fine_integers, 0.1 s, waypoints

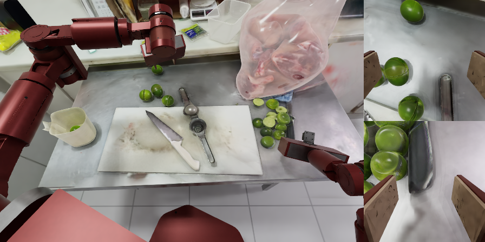R 548 -169 40, 64 7 -76, 11 -99 0, 45. L 646 375 159, 37 33 -87, 66 -75 0, 71. Base. Head 25 58. Camera 173 34 611, 46 30 -84, 42 -90 -9
54807,-16901,3976,-29131,-1548,-10636,4474,64628,37479,15861,-26845,-10185,-7177,7071,0,0,0,4413,10127

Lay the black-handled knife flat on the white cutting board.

56886,-16739,2052,-29157,-1639,-10552,4339,64679,37540,15831,-26848,-10111,-7197,7114,0,2,-5,4377,10082
